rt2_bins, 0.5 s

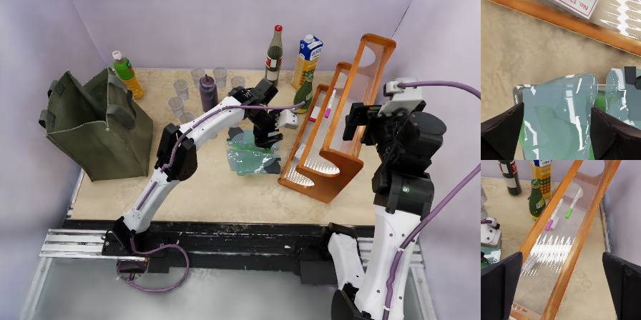R 254 -336 369, 97 -3 -24, 0 -100 9, 90. L 372 -126 75, -4 -58 -81, -100 7 0, 69. Camera -144 -34 890, 46 1 -89, 2 -100 0

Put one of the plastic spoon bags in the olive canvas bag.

0 128 128 128 128 128 128 0 128 127 164 112 128 128 79
